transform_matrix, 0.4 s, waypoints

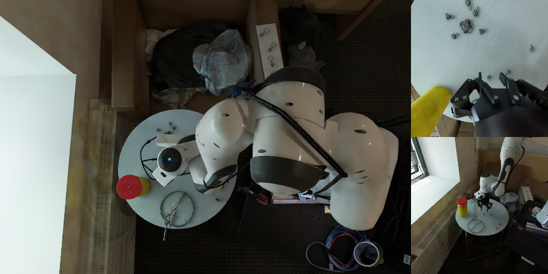R 477 91 -46, 0 -1 -100, -97 -26 0, 56. Camera 370 111 1011, 4 -15 -99, -96 -29 0
matrix: 0.261 -0.965 -0.002 0.477 -0.965 -0.261 -0.010 0.091 0.009 0.004 -1.000 -0.046; gripper: 0.056

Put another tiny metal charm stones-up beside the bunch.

matrix: 0.176 -0.984 0.000 0.468 -0.984 -0.176 0.001 0.108 -0.001 0.000 -1.000 -0.060
